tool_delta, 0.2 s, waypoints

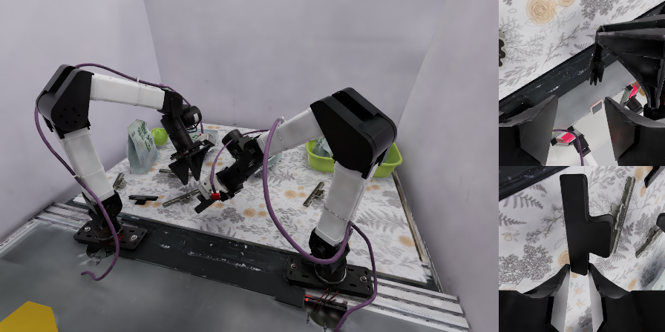R -101 500 557, -68 74 -2, -63 -56 54, 20. L -177 449 578, 43 83 -35, 76 -54 -35, 56. Camera 576, 0 57 82, 100 1 0

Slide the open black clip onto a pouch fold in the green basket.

R509513505496503492480 L492506503495497497499
